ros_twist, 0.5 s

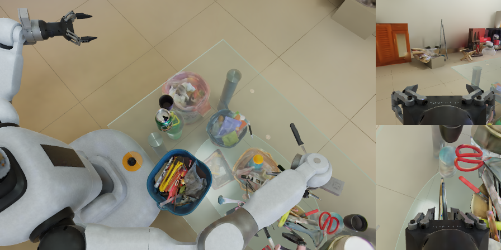R 658 -565 12, 13 -32 -94, -93 -37 0, 33. L 418 442 181, 89 -37 -26, -39 -92 0, 102. Camera 291 -295 1016, 18 22 -96, 77 -63 0

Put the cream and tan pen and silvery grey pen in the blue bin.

right_twist: {linear: {x: -0.001, y: 0.000, z: 0.001}, angular: {x: 0.00, y: 0.00, z: 0.00}}
right_gripper: {position: 0.000}
left_twist: {linear: {x: 0.000, y: 0.000, z: 0.000}, angular: {x: 0.00, y: 0.00, z: 0.00}}
left_gripper: {position: 0.102}
